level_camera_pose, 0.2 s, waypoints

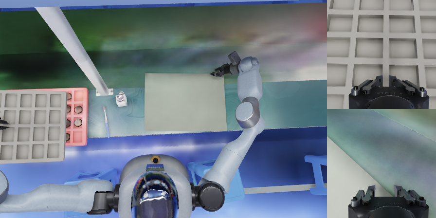R 363 1403 525, -40 89 21, 72 17 67, 40. L -679 1132 148, 18 98 1, 5 0 -100, 14. Camera 1429, 4 98 20, 100 -4 0
R591851381460589521572517567040 L330783287518598501505500400014

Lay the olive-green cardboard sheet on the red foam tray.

R591852382460589521572517567040 L330783287518598501505500400000
